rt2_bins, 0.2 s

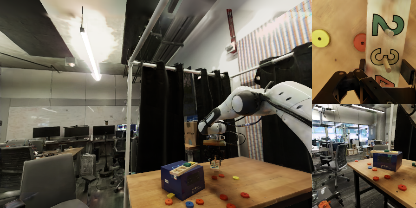R 668 -263 75, -1 2 -100, 79 62 0, 54. Camera -57 508 389, 90 -40 15, -40 -92 -5

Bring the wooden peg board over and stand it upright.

0 122 121 132 128 128 157 212
